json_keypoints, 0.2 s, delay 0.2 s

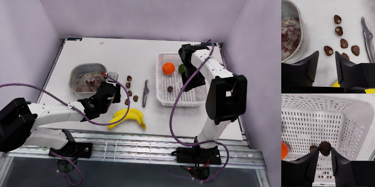R 317 -259 110, 3 -34 -94, -100 -8 0, 30. L 288 117 93, 90 -12 -42, -14 -99 -1, 43. Camera -164 -49 821, 52 3 -85, 5 -100 -1
{"right": {"points": [313.9, -219.0, 223.2, 342.0, -257.3, 110.2, 292.3, -261.2, 110.1]}, "left": {"points": [180.6, 131.4, 143.7, 283.9, 85.6, 92.6, 292.8, 147.6, 93.4]}}

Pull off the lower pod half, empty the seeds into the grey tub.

{"right": {"points": [301.7, -193.6, 269.3, 329.7, -210.7, 151.7, 287.2, -225.9, 152.5]}, "left": {"points": [180.6, 131.4, 143.6, 283.9, 85.4, 92.7, 292.8, 147.8, 93.4]}}
